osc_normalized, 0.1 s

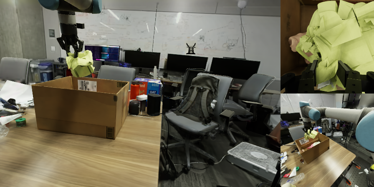R 802 51 433, 26 0 -97, -22 -97 -6, 28. Camera -26 -200 456, 95 -16 -26, -14 -99 7

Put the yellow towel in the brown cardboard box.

[0.046, 0.012, -0.151, 0.000, 0.034, -0.003, 1.00]
